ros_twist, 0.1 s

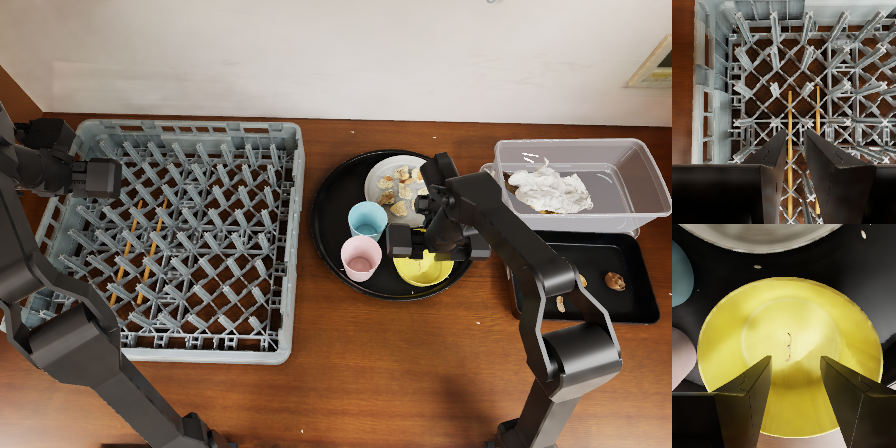R 357 -136 46, -2 9 -100, 0 -100 -9, 36. L 434 477 200, 38 0 -92, -3 -100 -1, 13. Camera 56 40 805, 44 0 -90, 0 -100 -1

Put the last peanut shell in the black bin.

right_twist: {linear: {x: 0.000, y: -0.011, z: -0.012}, angular: {x: -0.18, y: 0.00, z: 0.07}}
right_gripper: {position: 0.036}
left_twist: {linear: {x: 0.000, y: 0.000, z: 0.000}, angular: {x: 0.00, y: 0.00, z: 0.00}}
left_gripper: {position: 0.013}
